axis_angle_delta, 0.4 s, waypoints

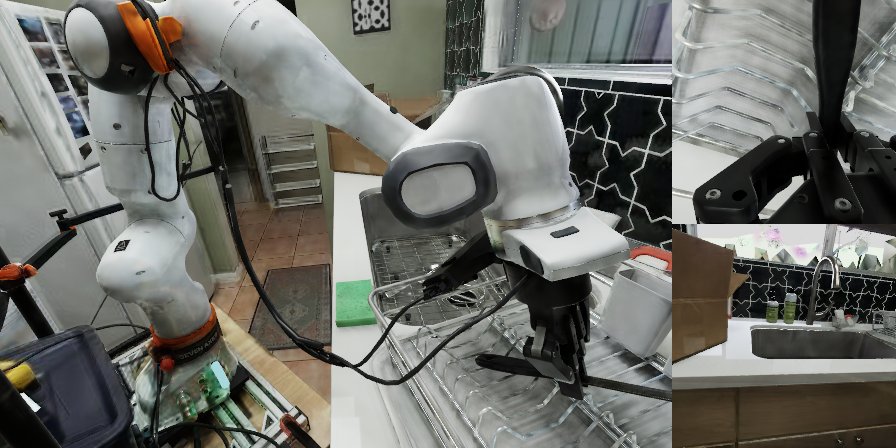R 236 -605 327, -1 -34 -94, 100 -3 0, 16. Camera -113 -626 683, 60 67 -44, 70 -70 -11

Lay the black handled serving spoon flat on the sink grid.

position: 6.8 5.8 11.5; rotation: 0.85 0.17 0.50 3.2; gripper: 0.0
